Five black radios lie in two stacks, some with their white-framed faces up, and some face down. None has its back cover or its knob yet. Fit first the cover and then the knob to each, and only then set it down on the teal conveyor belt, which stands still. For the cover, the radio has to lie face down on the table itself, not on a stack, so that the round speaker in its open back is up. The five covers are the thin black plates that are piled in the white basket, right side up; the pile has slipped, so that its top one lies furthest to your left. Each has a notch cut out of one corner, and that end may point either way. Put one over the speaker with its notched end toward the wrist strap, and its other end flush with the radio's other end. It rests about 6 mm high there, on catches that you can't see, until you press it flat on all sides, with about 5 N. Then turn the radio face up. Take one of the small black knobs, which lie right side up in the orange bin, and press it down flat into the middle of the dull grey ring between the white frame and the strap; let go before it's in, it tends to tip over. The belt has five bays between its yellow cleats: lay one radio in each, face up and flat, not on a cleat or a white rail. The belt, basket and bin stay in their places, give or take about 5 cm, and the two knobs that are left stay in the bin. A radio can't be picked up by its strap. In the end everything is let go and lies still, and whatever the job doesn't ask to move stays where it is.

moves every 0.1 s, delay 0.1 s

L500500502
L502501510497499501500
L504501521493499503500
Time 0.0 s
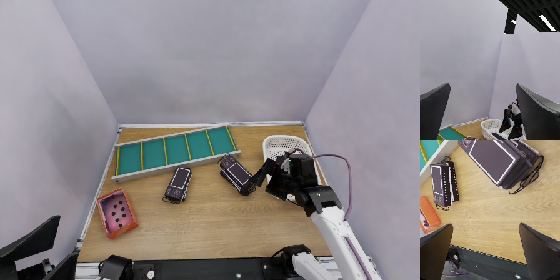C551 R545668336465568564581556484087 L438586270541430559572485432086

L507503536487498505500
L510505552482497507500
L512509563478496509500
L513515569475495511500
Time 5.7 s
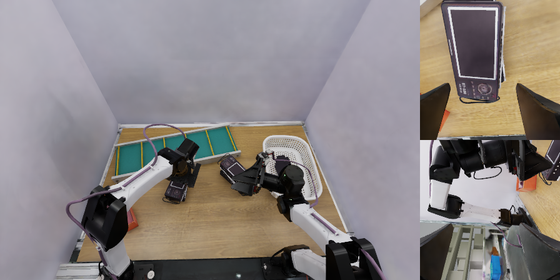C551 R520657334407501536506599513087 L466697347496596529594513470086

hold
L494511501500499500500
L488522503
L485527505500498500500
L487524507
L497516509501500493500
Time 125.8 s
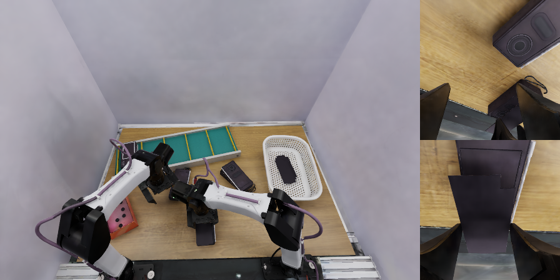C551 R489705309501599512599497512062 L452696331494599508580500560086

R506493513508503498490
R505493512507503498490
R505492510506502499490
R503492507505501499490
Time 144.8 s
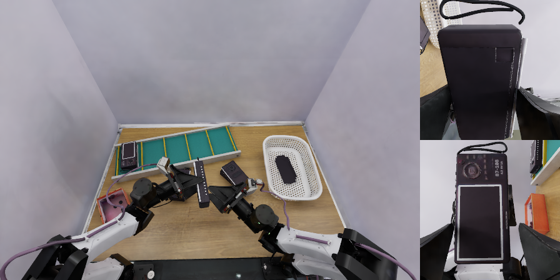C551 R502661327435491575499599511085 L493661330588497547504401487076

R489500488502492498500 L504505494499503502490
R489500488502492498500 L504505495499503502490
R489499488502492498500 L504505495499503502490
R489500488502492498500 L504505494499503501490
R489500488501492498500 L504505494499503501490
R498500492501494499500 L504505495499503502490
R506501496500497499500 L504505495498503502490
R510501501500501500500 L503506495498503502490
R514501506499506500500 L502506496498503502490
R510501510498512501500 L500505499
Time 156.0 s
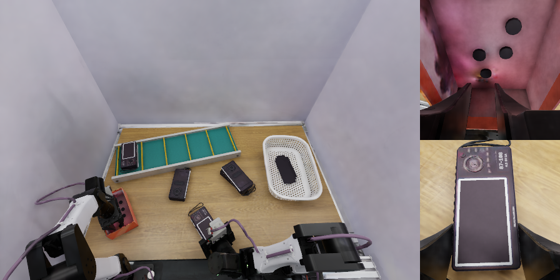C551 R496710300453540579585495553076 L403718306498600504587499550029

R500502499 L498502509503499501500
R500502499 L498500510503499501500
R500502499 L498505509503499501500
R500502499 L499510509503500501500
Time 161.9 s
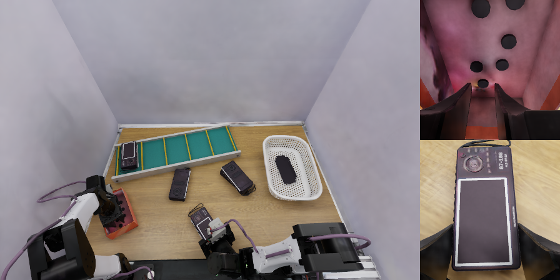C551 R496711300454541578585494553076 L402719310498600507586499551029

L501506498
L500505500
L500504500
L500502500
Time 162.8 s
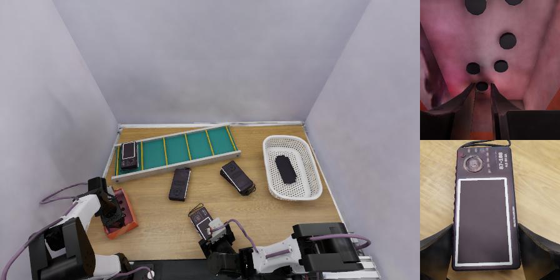C551 R496711300454541578585494553076 L403721309499600507586497550016

L498501498500500501488
L498501498500500501488
L499501499500500501488
L498501499
L499501498
L498484498
L498467498
L499440499
L499415501
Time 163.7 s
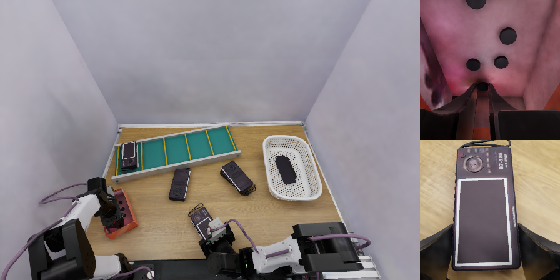C551 R496711300454541578585494553076 L403718309499600506586498550013

L520417504
L545432498496499499490
L572463491491498497490
L582481491490494496490
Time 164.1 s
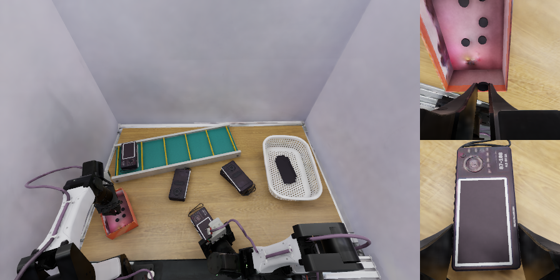C551 R496711300454541578585494553076 L409697315497599512589497546013

L582489494492491498490
L581491499495488500490
L580491503498486501490
L580490503500485502490
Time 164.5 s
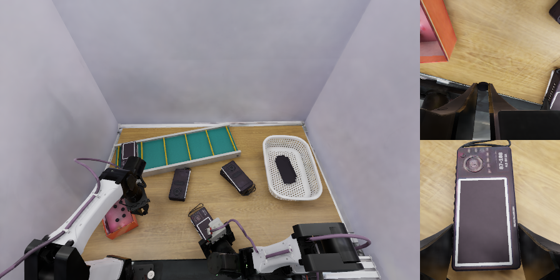C551 R496711300454541578585494553076 L437696313500600504591498541013

L579490502501485502490
L579490500501486502490
L577492498502486502490
L575493496503487502490
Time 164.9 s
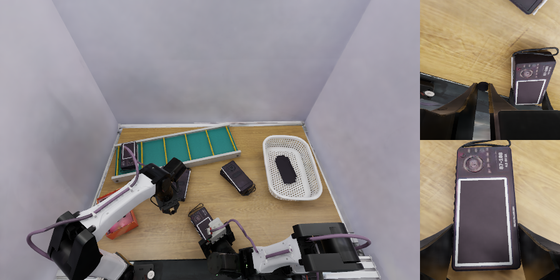C551 R496711300454541578585494553076 L465696314499600504590499544013

L556507496502488502490
L539519498502489502490
L516524501502490502490
L505523506503492501490
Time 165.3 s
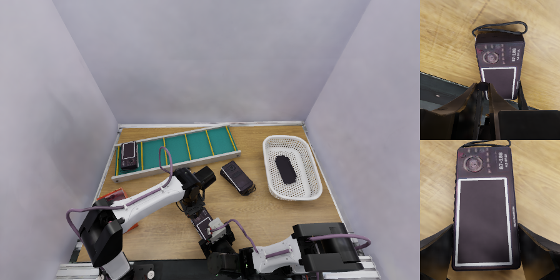C551 R496711300454541578585494553076 L484700311497600504587500549013

L499514505502494501490
L499505504502496501490
L500499505502497501490
L498498503501498502490
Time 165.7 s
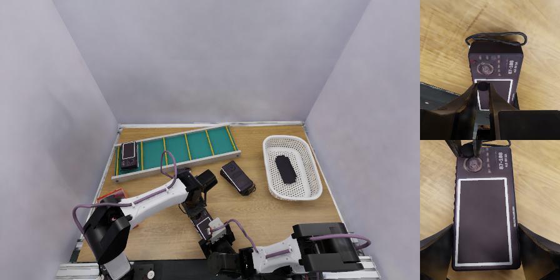C551 R496711300454541578585494553076 L485705312498600505585499553013

L497498502
L496498502
L497497501
L498496501
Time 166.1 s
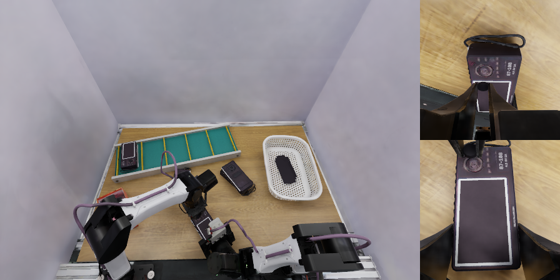C551 R496711300454541578585494553076 L485706312497600506585499553013

L499496501
L499496501
L500497501
hold
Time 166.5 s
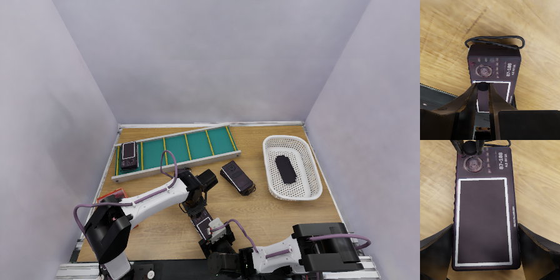C551 R496711300454541578585494553076 L485705313496600507584500554013

hold
hold
hold
L500506500
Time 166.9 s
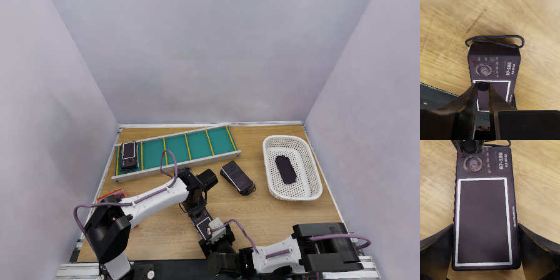C551 R496711300454541578585494553076 L485705313496600506584500554013

L502512501
L502515501
L501518501
L501515500
L500511499
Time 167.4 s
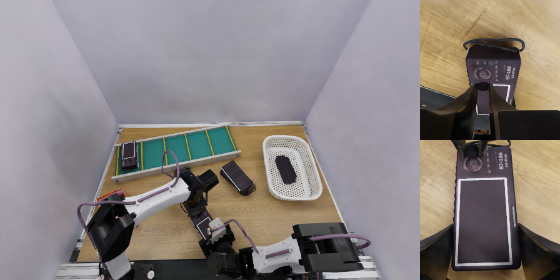C551 R496711300454541578585494553076 L486707313495600506584501554013

L500508499
L499507499
L499510499
L498513498
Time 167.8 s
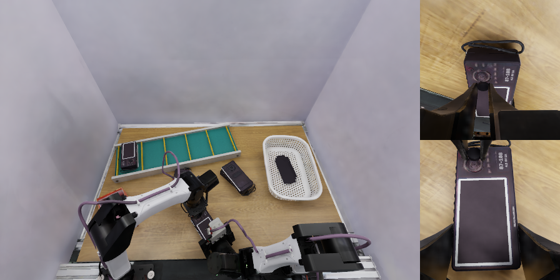C551 R496711300454541578585494553076 L486708313495600506584501554013

L499514499
L500513499
L498514499500500500490
L495516497499500502490
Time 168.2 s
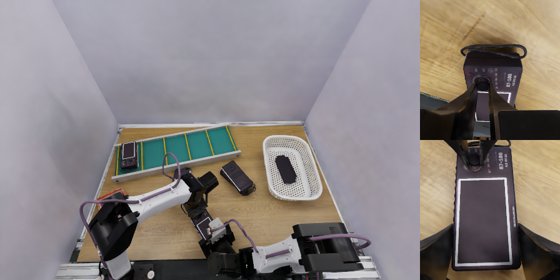C551 R496711300454541578585494553076 L486711313495600506584501554013

L491519495498500504490
L488521493497500506490
L484525491496500508490
L479529488495500511490
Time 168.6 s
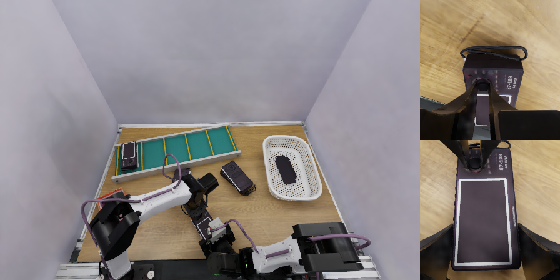C551 R496711300454541578585494553076 L486712313496600506584500554013

L480529488495500511490
L480528488495500510490
L485520492496500507490
L490512495498500504490
L495506497499500502490
L499499498500500499490
hold
L499500499
L499500498
L499500498
L499500498
L499500498
L499500498
L499500498
L499500498
L499500498
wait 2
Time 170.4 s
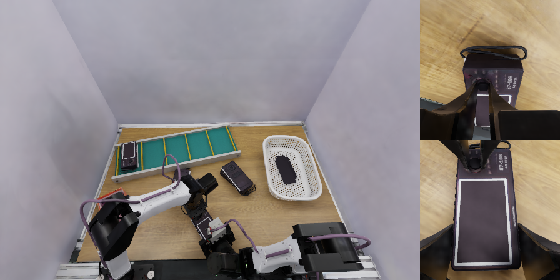C551 R496711300454541578585494553076 L486712313496600507584499554013

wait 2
L499501498499500501528
L500500499499500501528
L500501499500500500525
L503501502
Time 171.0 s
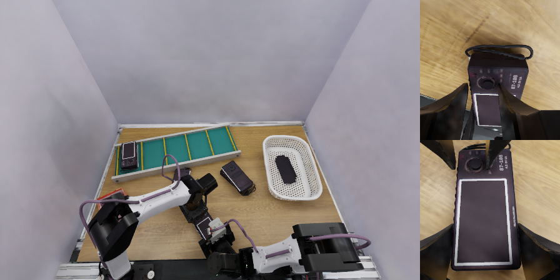C551 R496711300454541578585494553076 L485712312495600506584501554039

L504501503
L504501503
L504501503
L503489503
L503478503
L503460504501501499500
L503442506
L494445527504514501500
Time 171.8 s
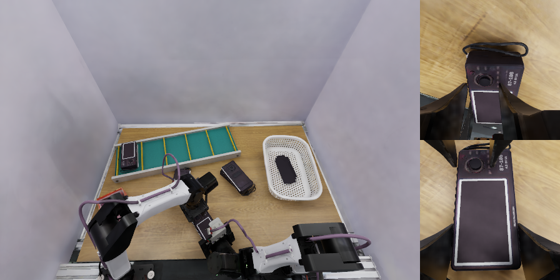C551 R496711300454541578585495553076 L486709313496600507584499554040

L481458545506527504500
L467478562508538510540
L462492572509544514540
R501482500 L463503574510547518535
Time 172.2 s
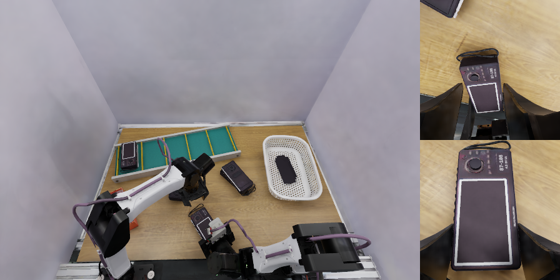C551 R496711300454541578585495553076 L483698327500599514592495538065

R501463500 L467505577511548518509
R500435500 L470508567511541515505
R500419500 L472511558511534513500
R510419508499501495490 L477513538509523509500
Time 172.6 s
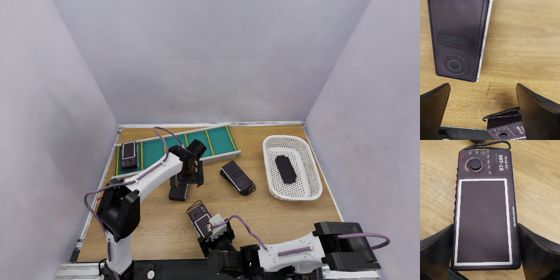C551 R494696300451538578585500553076 L472703346494598521600506502086

R521429515499502490490 L482515524506515507500
R539462537499504486490 L488512513503509505500
R550487556498505485490 L493505510503506504500
R555509568498504485490 L496500510503504503500
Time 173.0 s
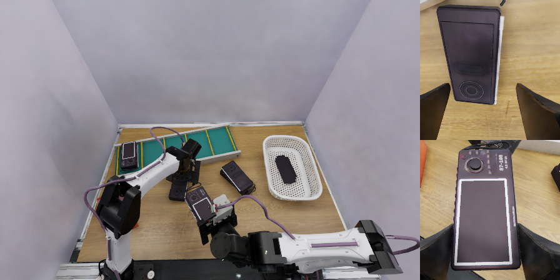C551 R497668308454535582588504548076 L468708352493597525599510488086

R549516569497501487490 L496499507503503503500
R535520567496497490490 L495499505502502503500
R521517569496495494490 L494499505501502503500
R507511574498494499490 L495499504501501503500
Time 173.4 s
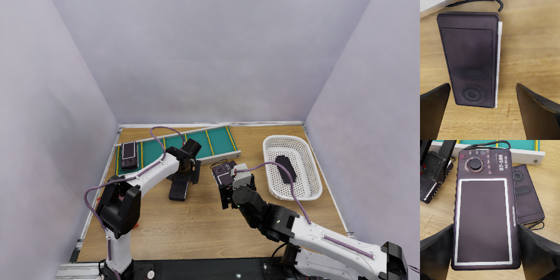C551 R518670334473541587595495531076 L468708353493596527599511487086

R497506579499493501490 L496499503
R487495585502493504490 L498499503
R481483591505494507490 L500499502
R475479595507496508490 L501499501
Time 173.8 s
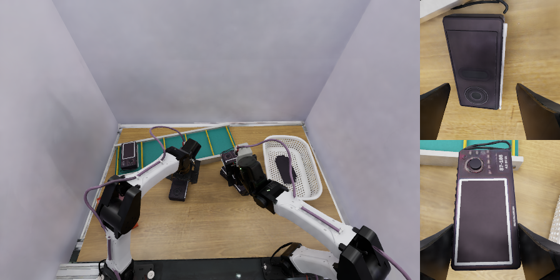C551 R525678359481549585596491526076 L466708354491596528598513486086

R474481596507497507490 L501498501
R471486594506499506490 L501497501
R471490593505500505490 L501497501
R472501582505500505490 L501497501
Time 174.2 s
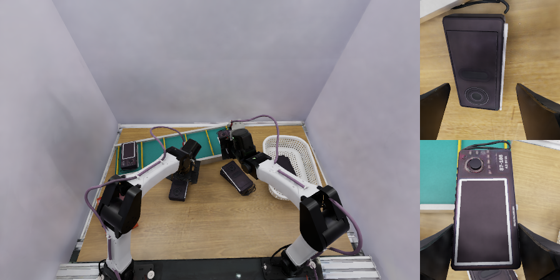C551 R520675388484547587597493522076 L466708354491596527598514486086

R476513572503500504490 L501497501
R485533545501499503490 L501497501
R490546528501498503490
R494543513502498503490
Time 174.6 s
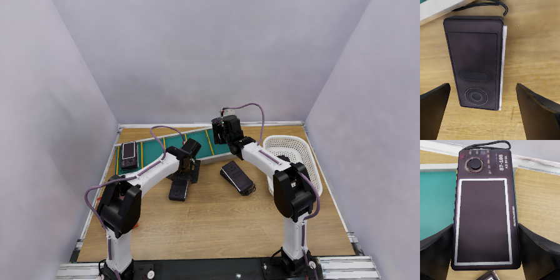C551 R514682408486545588598493519076 L466708355491596528598513486086

R494535508503498504490
R494520507504497504490 L499501498
R493508508505497505490 L499501498
R494501507505497505490
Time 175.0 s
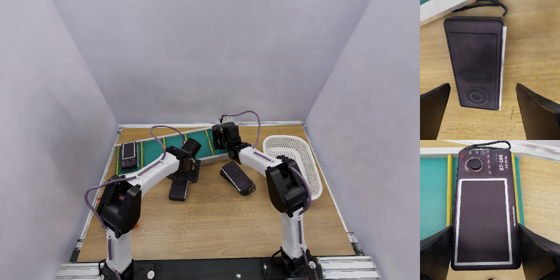C551 R515692409487547587598493518076 L466707355491596528598513486086

R494500507504497504490
R495503505502497504490
R496505503501497503490
R496506503501497503490
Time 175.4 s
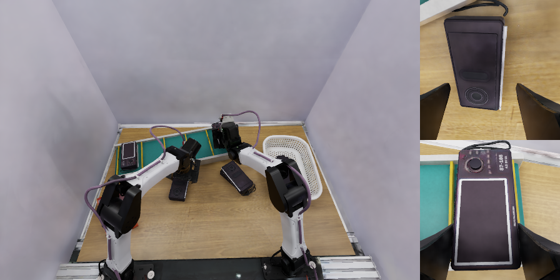C551 R514691410486544589598494518076 L466707355491596528598513486086

R496507501500497502490
R496506500
R496502499
R498498500
